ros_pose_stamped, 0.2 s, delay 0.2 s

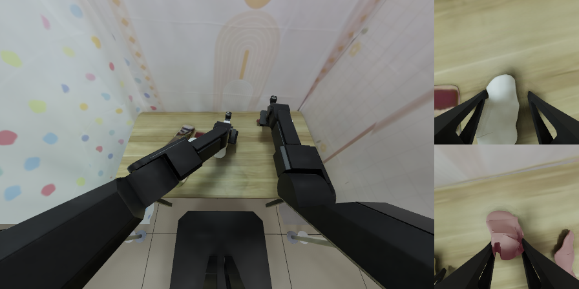R 671 -228 63, 36 -6 -93, -15 -99 1, 40. L 614 -16 19, 36 -10 -93, -25 -97 1, 75. Base. Camera 220 23 629, 50 0 -87, 1 -100 0
right_pose: {position: {x: 0.6715, y: -0.2277, z: 0.0633}, orientation: {x: 0.980, y: -0.073, z: 0.187, w: 0.019}}
right_gripper: {position: 0.0403}
left_pose: {position: {x: 0.6139, y: -0.0161, z: 0.0189}, orientation: {x: 0.974, y: -0.121, z: 0.190, w: 0.029}}
left_gripper: {position: 0.0750}
base: {forward: 0.0000, left: 0.0000, turn_left: 0.000}

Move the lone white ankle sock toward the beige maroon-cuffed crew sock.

right_pose: {position: {x: 0.6221, y: -0.2149, z: 0.0391}, orientation: {x: 0.987, y: -0.073, z: 0.141, w: 0.016}}
right_gripper: {position: 0.0343}
left_pose: {position: {x: 0.6240, y: -0.0106, z: 0.0126}, orientation: {x: 0.975, y: -0.115, z: 0.190, w: 0.022}}
left_gripper: {position: 0.0763}
